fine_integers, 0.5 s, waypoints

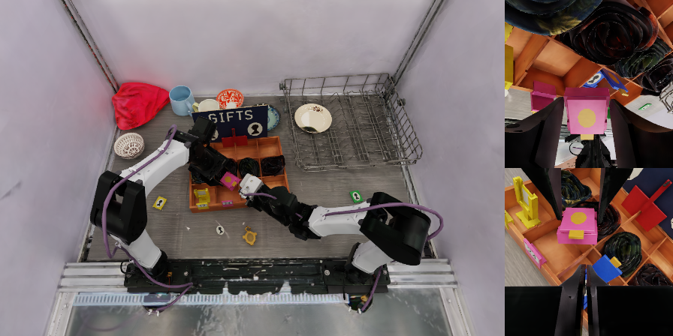R 243 26 131, 66 70 -26, 75 -58 32, 0. L 295 104 113, 17 -24 -95, 74 -61 29, 47. Camera -167 -5 978, 50 1 -87, -1 -100 -2
24281,2587,13080,-19155,-12460,-17055,0,29540,10385,11324,25760,12003,807,4674

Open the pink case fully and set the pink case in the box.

24830,2813,13870,-18845,-12337,-17464,0,30556,9304,12382,25359,11921,897,56
